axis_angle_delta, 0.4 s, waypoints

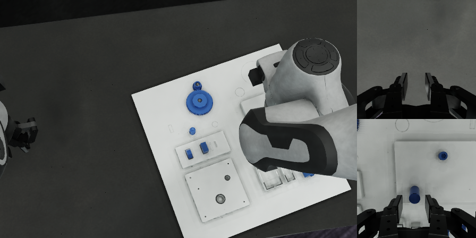R 420 -228 70, 0 0 -100, 18 -98 0, 32. L 430 290 181, 0 0 -100, 18 -98 0, 26. Camera 157 26 1007, 31 -6 -95, -18 -98 0

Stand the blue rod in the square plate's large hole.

right position: 0.5 -0.1 -1.8; rotation: -0.42 -0.91 -0.04 0.5; gripper: 3.2
left position: 0.0 0.0 0.0; gripper: 2.6
